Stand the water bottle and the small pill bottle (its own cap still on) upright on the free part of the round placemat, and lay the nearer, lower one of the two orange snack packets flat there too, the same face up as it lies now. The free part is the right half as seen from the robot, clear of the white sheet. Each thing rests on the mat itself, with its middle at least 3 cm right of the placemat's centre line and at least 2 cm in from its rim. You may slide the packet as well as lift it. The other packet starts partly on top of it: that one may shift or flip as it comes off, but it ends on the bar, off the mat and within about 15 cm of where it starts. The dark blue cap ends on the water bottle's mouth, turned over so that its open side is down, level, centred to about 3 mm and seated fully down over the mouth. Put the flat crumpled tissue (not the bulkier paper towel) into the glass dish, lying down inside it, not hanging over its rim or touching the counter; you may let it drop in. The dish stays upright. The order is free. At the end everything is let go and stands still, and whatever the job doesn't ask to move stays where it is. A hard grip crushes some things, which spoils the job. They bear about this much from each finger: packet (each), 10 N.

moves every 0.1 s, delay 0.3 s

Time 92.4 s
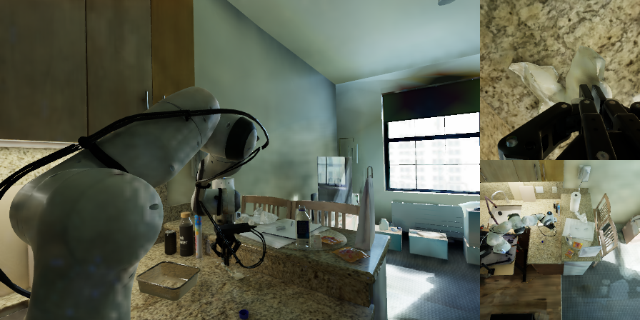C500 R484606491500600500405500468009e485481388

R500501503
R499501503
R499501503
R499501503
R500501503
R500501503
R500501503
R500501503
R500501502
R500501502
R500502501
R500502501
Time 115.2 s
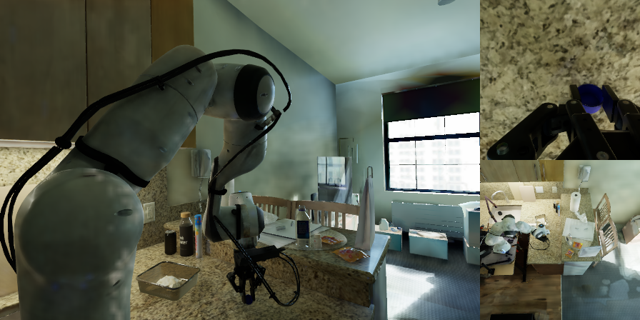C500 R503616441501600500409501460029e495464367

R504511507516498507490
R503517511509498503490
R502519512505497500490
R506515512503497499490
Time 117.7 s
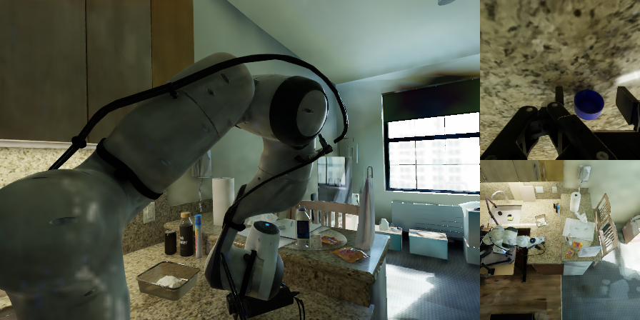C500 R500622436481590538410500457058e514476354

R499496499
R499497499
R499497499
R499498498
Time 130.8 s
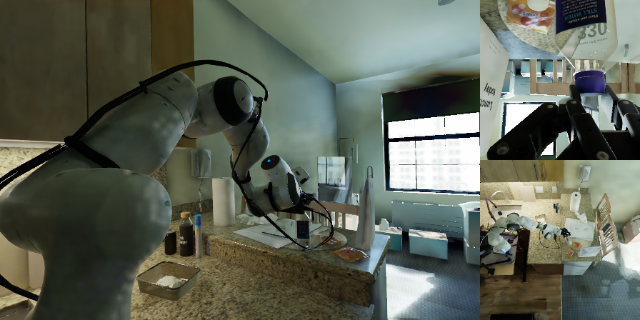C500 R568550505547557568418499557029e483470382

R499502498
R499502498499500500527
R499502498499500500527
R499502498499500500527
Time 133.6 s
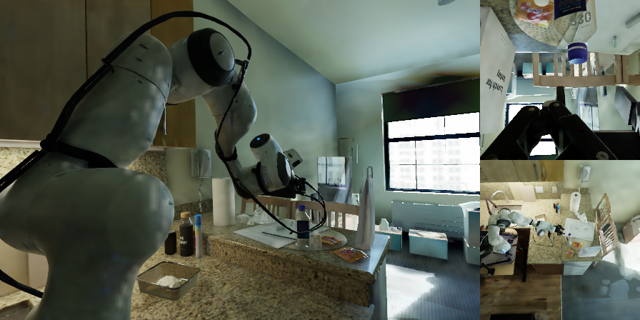C500 R558534491546558567418498558056e474453369

R501497499
R500497500
hold
hold
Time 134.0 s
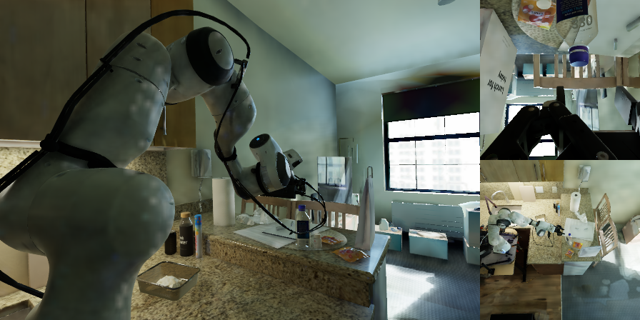C500 R557534490546559567418499557056e473452369

hold
hold
hold
hold
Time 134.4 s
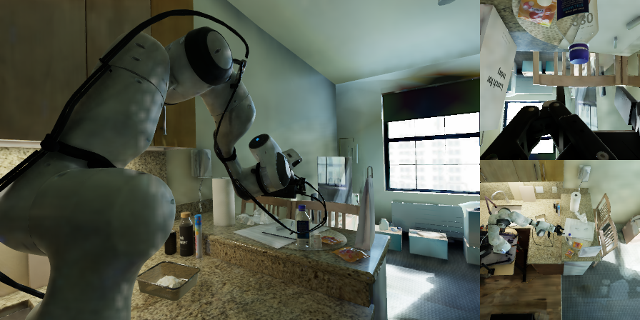C500 R557534490547558567418500557056e473452369

hold
hold
hold
hold
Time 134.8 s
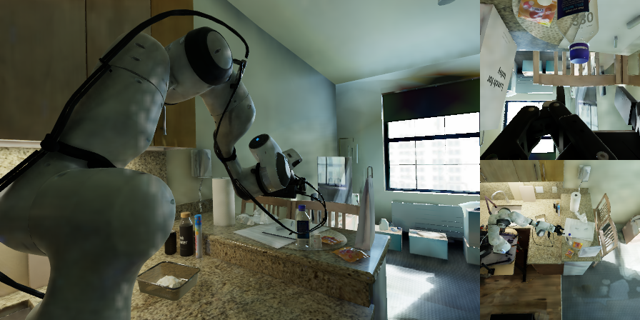C500 R557534490547557567418500557056e473452369

hold
hold
hold
hold
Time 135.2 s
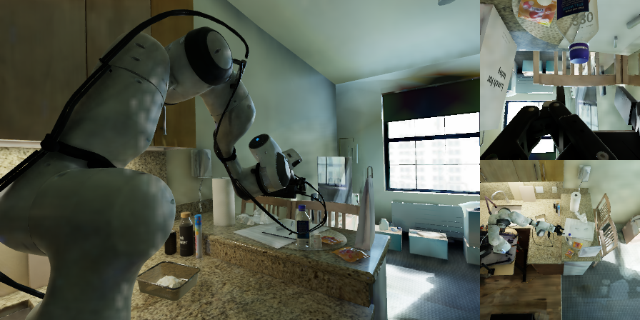C500 R557534490547557567418500557056e473452369

hold
hold
hold
hold
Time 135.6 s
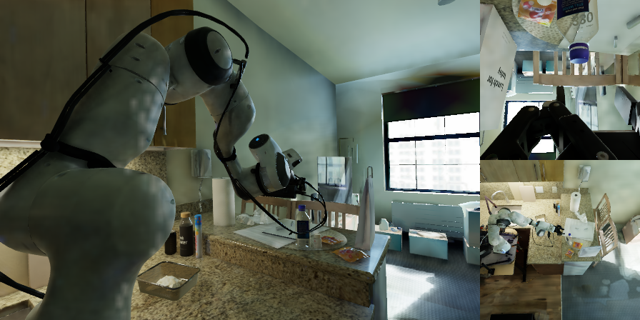C500 R557534490547557567418500557056e473452369

done
